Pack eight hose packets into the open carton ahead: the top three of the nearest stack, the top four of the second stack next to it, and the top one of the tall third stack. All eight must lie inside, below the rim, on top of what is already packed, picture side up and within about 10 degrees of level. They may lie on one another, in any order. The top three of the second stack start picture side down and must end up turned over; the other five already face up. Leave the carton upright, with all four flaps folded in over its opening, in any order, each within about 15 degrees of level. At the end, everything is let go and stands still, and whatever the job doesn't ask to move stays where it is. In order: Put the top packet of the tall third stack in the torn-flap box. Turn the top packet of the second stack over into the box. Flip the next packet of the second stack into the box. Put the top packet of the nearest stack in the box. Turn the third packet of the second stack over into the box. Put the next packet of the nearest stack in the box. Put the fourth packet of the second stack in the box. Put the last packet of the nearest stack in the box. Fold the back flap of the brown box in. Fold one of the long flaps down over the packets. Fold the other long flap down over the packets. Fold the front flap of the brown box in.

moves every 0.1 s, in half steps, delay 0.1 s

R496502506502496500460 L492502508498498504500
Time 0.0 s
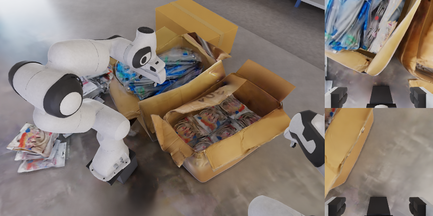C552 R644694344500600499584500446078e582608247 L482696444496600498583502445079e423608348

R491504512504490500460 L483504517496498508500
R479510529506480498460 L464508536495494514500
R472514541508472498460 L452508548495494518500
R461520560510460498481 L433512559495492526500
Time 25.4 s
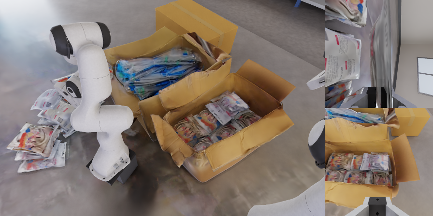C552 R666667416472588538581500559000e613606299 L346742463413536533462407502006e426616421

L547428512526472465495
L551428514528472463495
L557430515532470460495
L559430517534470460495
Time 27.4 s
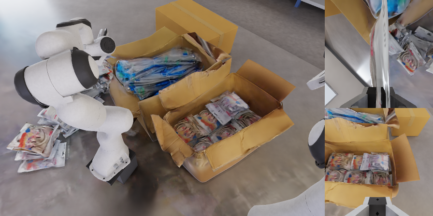C552 R666667416472588538581500559000e613606299 L411678492453555569467562429006e431604355

L535482520522498497495
L523490515514500499495
L508494510
L500494506
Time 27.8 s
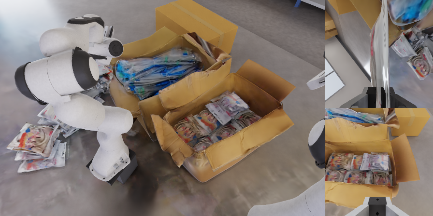C552 R666667416472588538581500559000e613606299 L418676495454547575469571437006e431604356

L498496502
hold
hold
hold
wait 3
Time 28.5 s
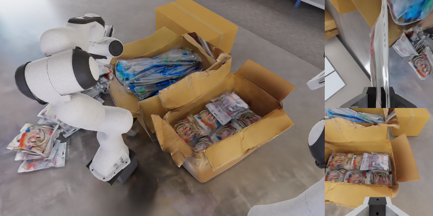C552 R666667416472588538581500559000e613606299 L418675496453546576469572437006e431604356

hold
L512500499502502500495
L522500497502504498495
L546498494504510498495
L558494489506512496495
L579492486510516494495
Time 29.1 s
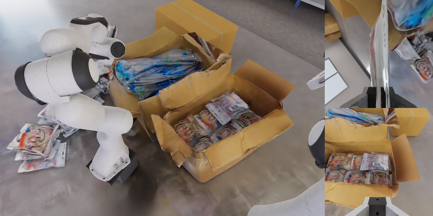C552 R666667416472588538581500559000e613606299 L424675495458545579467573440006e430604355

L589494484510518494495
L605492483510520494495
L611490481510520494495
L623490476512524493495
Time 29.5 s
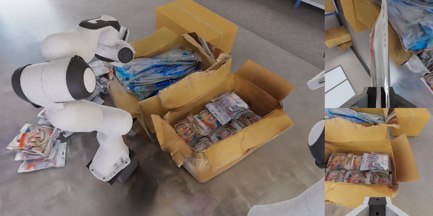C552 R666667416472588538581500559000e613606299 L444673492471541587463579450006e429606352

L625492474512526493495
L631492470512526491495
L635488470510526492495
L641490465510528492495
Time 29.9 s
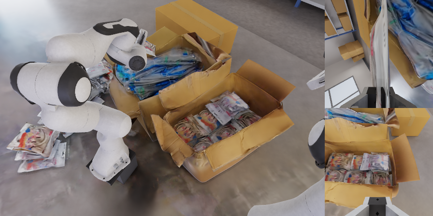C552 R666667416472588538581500559000e613606299 L471671486491535593459584464006e426606351

L641492465510528492495
L644498463508528492495
L646498461506528492495
L646500459506530492495
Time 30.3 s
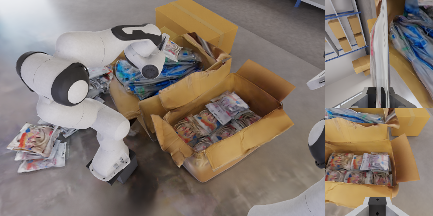C552 R666667416472588538581500559000e613606299 L502669478514530595458588479006e427604357

L642504457504528492495
L644512455502528492495
L644514453502528492495
L640522453500528494495
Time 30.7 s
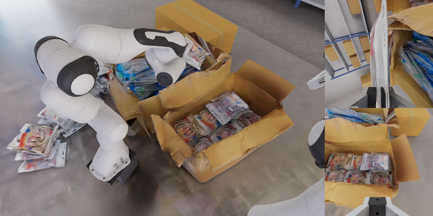C552 R666667416472588538581500559000e613606299 L533671467536526590460591489006e434602367

L636530454498526494495
L632544454496524494495
L632550454494522494495
L624564456492520496495
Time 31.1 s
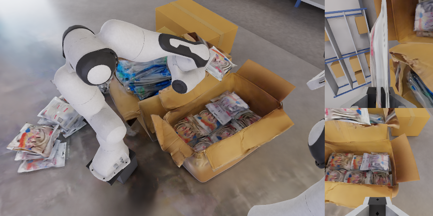C552 R666667416472588538581500559000e613606299 L561678457554527580462592495006e449602379

L618568459490520496495
L607580465488516499495
L603586467488514499495
L595592474488512499495
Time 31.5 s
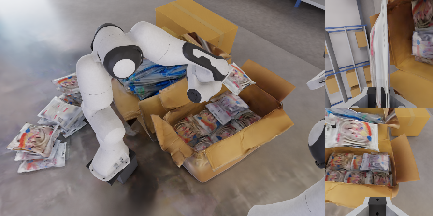C552 R666667416472588538581500559000e613606299 L585694447564532570463593492006e467607390

L591596474486510499495
L579602480486508501495
L577602482486508501495
L569604485488506501495
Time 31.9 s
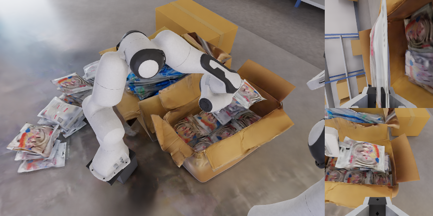C552 R666667416472588538581500559000e613606299 L602715442569539561462591485006e485619401

L563606485488504501495
L557602487490502500495
L552600490490504500495
L544596494492502500495
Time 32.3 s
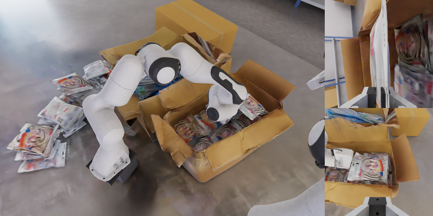C552 R666667416472588538581500559000e613606299 L615737439570544556461590478006e498636408

L540594496494502500495
L532586499
L526580499
L516560499
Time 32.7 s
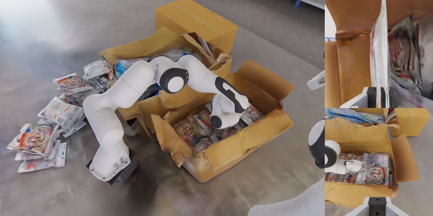C552 R666667416472588538581500559000e613606299 L622756438571546554461589475006e506652412

L514544499
L510524500500500500514
L506516500
L500512498500500502525
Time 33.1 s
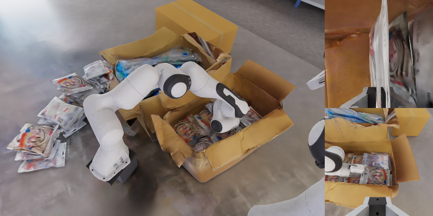C552 R666667416472588538581500559000e613606299 L624764438571546554461589475013e509660412

L498508498500500500512
L496510496500502500532
L494514496502502502525
L492518494500500502534
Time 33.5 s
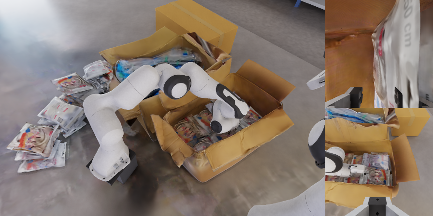C552 R666667416472588538581500559000e613606299 L624766438571546553461589475048e510661412

L492516494500498500518
L492516494500500500516
L492516494
L494510496
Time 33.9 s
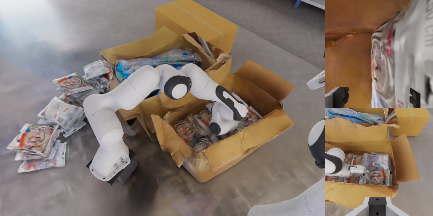C552 R666667416472588538581500559000e613606299 L623768437571546553462589475075e510662412

L496506498
L498502498
L498502498
L498502498
L496504498
L496504498
hold
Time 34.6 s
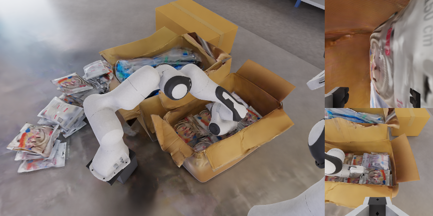C552 R666667416472588538581500559000e613606299 L622769437571546553461589475075e510662412

hold
hold
L492500494
L485500489
L471500477
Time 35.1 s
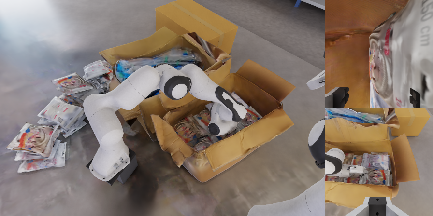C552 R666667416472588538581500559000e613606299 L621769436571546553461589475075e510661412

L463498470
L461478470
L465458474
L463436486502500504500
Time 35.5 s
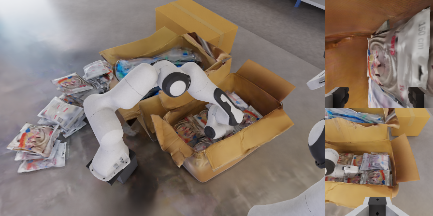C552 R666667416472588538581500559000e613606299 L615767431571546553461589476075e508653410

L456428492504498506500
L450416500508498508500
L448410504510500510500
L444402511511500512500
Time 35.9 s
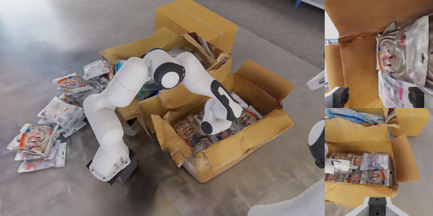C552 R666667416472588538581500559000e613606299 L606750430570546556458589480075e500637407

L441398515511500514500
L437392519513498513500
L433392519515498513500
L429392523515498515500
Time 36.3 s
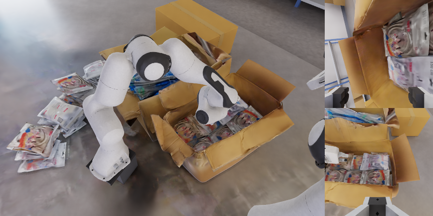C552 R666667416472588538581500559000e613606299 L595728433566546560451586489075e486620400

L427392525515500515500
L423394530515498515500
L419398530515498515500
L415408532515498515500
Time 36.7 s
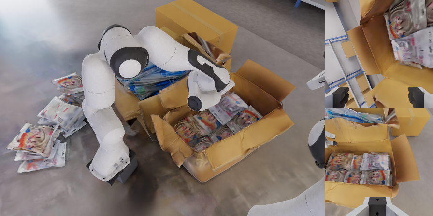C552 R666667416472588538581500559000e613606299 L580704439561544566442582499075e467607390

L413412534513498515500
L410424536513496515500
L407432534513496517500
L402450537513494517500
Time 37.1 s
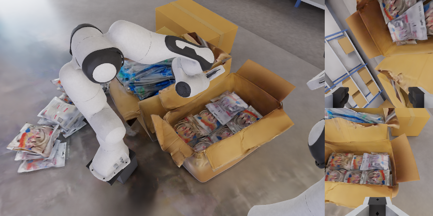C552 R666667416472588538581500559000e613606299 L561686447555543572434575506075e449602379

L398462539511494518500
L394480541511492518500
L394490539509492518500
L388506537509490520500
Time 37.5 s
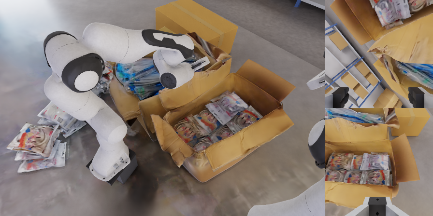C552 R666667416472588538581500559000e613606299 L540679456545542579425565509075e436602368

L388514537507490520500
L384524537507488522500
L382530536505488522500
L379536532503488522500
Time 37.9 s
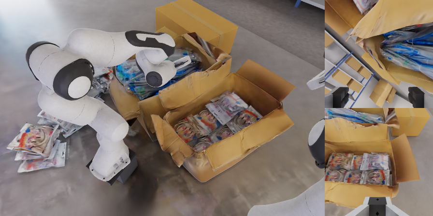C552 R666667416472588538581500559000e613606299 L516682464532543584415552505075e429603361

L377538532501488524500
L375542528497488526500
L373544526497488524500
L373546520495488524500
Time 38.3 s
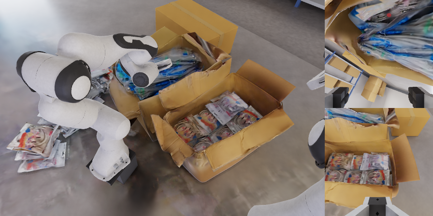C552 R666667416472588538581500559000e613606299 L489691471515547587407536497075e427604356

L371550520493488526500
L373550516489488529500
L373552514487490529500
L372554508483490529500
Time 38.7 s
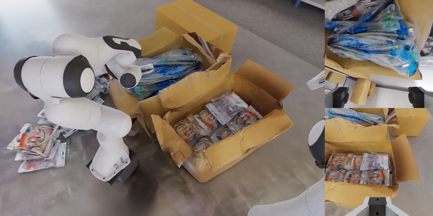C552 R666667416472588538581500559000e613606299 L462701474498553585402517487075e429604357

L370554504483488527500
L374556500481488529500
L376558498481490531500
L378562494479490531500
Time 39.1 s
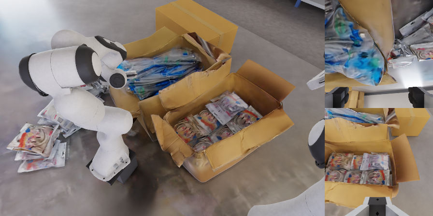C552 R666667416472588538581500559000e613606299 L435713474478561577403494477075e432602364

L379564492477490531500
L383566485475490531500
L387566481476492533500
L389566477476492533500
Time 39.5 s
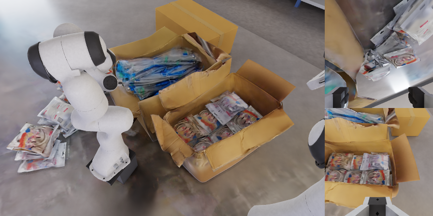C552 R666667416472588538581500559000e613606299 L409727471458565564409468474076e433602379

L393564475478492533500
L399562473476492533500
L405560470475494531500
L413554470475494529500
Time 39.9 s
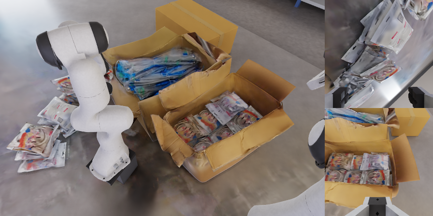C552 R666667416472588538581500559000e613606299 L387740465439562550422442477076e431605397

L417548470477494531500
L427544469479492529500
L435542471479494527500
L445532479481496523500
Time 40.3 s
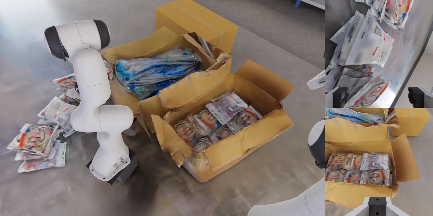C552 R666667416472588538581500559000e613606299 L371749458425554537437423485076e428611413

L451526480485496519500
L469518487489496513500
L480512491492498508500
L492506496
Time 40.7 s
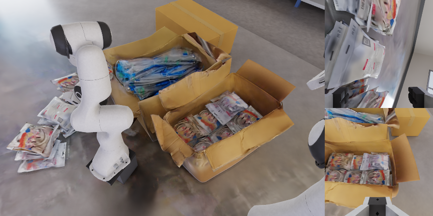C552 R666667416472588538581500559000e613606299 L362754454418548530448415491076e427616422

L498504498
hold
hold
L500512500496502504500
L500522500494504508500
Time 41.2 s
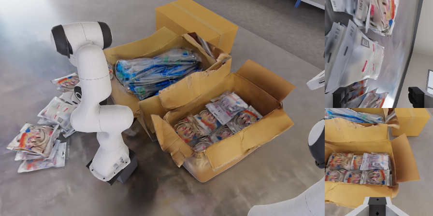C552 R666667416472588538581500559000e613606299 L361754453417547530449414492076e427618424

L502548502491512514500
L504566502487516521500
L498582502485518525500
L494584504483518527500
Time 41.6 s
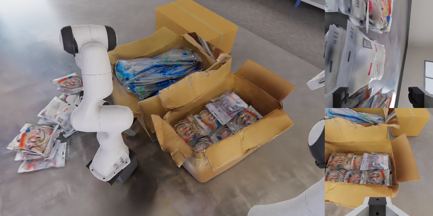C552 R666667416472588538581500559000e613606299 L361766453414538535462408506076e429630437

L479562513489512517500
L467540518494504508500
L461516518
L465512514
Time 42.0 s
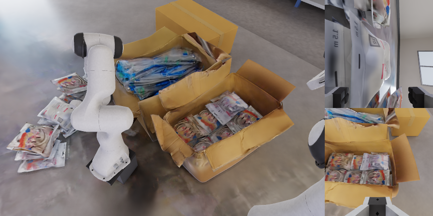C552 R666667416472588538581500559000e613606299 L357775456413532538470405513076e430644447

L474514509
L478512511
L478512511
L474512509
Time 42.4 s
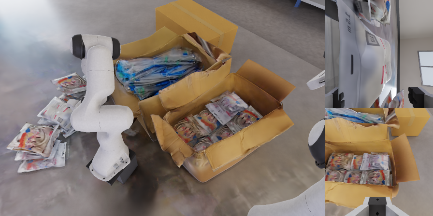C552 R666667416472588538581500559000e613606299 L352777458413532538470405513076e427647448

L478512507
L482510507
L492504504
L496502502
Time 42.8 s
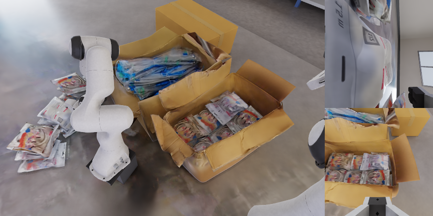C552 R666667416472588538581500559000e613606299 L348779459413532538470405513076e425648449

L498494500500500500483
L498486500500500500483
L498476500500500500471
L496472500500500498490
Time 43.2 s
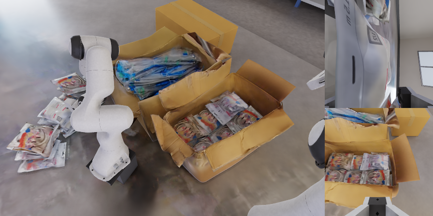C552 R666667416472588538581500559000e613606299 L347777460413532538471405513049e425647448

L494476502498500498471
L490478504498500500490
L494488502500500500471
L496494500500502500489
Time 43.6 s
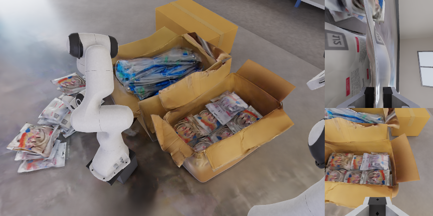C552 R666667416472588538581500559000e613606299 L346772461413532538470405513009e425643446

L500498498498500500494
L498496500500500500494
L498486502500500500494
L498478502
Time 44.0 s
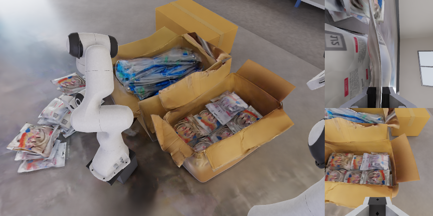C552 R666667416472588538581500559000e613606299 L346771460414533538470405513006e426642445

L496462500
L496452500
L496434502
L496424502
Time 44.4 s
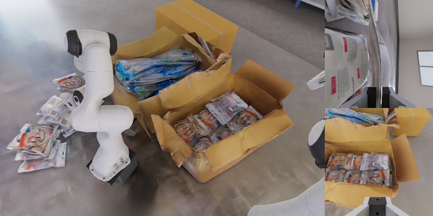C552 R666667416472588538581500559000e613606299 L345762461414532538470405513006e427633439

L510418500504492492494
L524422499509484486494
L542424500515476477494e516420407
L550428502521470473494
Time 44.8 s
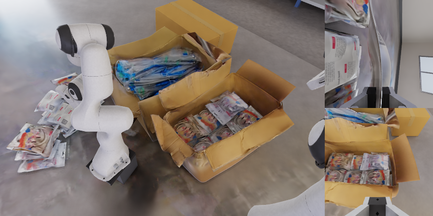C552 R666667416472588538581500559000e613606299 L349746461414539532460408502006e428618423

L562432501524468467494
L564432503526466465494
L570436503530464461494
L574438507532464460494
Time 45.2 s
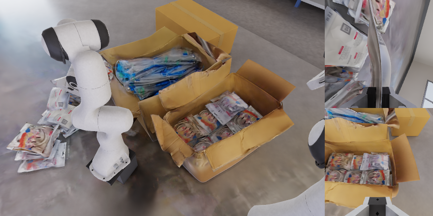C552 R666667416472588538581500559000e613606299 L361734462418553522442422475006e429607403

L579440510534466458494
L579442510536468456494
L577442514540470454494
L577440516540470456494
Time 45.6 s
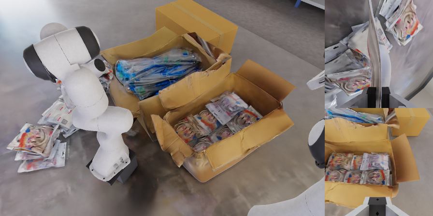C552 R666667416472588538581500559000e613606299 L377722464434572521433455441006e427602378

L577436520542472458495
L577434520544472460495
L573426523546476464495
L569422523547478468495
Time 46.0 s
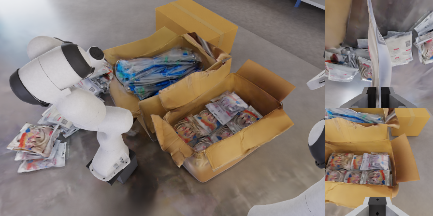C552 R666667416472588538581500559000e613606299 L393708469452581534441499420006e425605357

L567412525549480474495
L565410523549482478495
L563408521547484484495
L559408519548486490495
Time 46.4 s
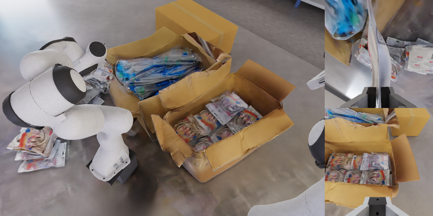C552 R666667416472588538581500559000e613606299 L407690474461573556456539419006e425611341

L557416517544488494495
L557422515540492496495
L549440512532494497495
L545450512528496499495
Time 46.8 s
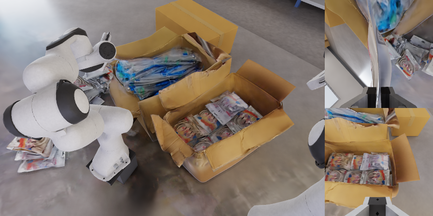C552 R666667416472588538581500559000e613606299 L419674477460556573465564431006e427615333

L533470511518498501495
L524478509512500501495
L506488504
L500492502
